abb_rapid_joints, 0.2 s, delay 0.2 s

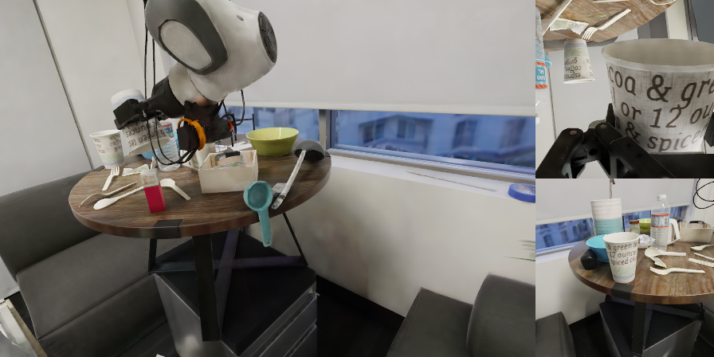R joints -10 -2 -27 -120 43 65 -132, 372 -41 184, -18 91 -37, -98 -16 10, 73. Camera 82 -606 271, 73 57 -38, 59 -81 -7
MoveAbsJ [-9.9,-2.0,-26.7,-119.9,42.8,64.8,-132.1], vmax, fine, tool0;
g_MoveTo 72.6;

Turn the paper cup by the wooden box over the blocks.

MoveAbsJ [-18.9,-11.8,-34.5,-146.8,64.3,73.6,-137.8], vmax, fine, tool0;
g_MoveTo 72.7;
